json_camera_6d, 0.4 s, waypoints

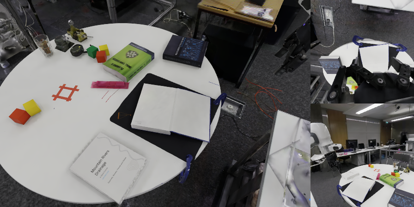R 402 -127 628, -21 47 86, -38 77 -51, 88. Camera 765, 0 -60 -80
{"arm": {"position": [0.402, -0.127, 0.628], "rotation": [0.901, 0.432, -0.021, -0.381, 0.769, -0.513], "gripper": 0.088}}

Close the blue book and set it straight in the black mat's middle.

{"arm": {"position": [0.372, -0.133, 0.663], "rotation": [0.902, 0.427, -0.057, -0.373, 0.707, -0.601], "gripper": 0.082}}
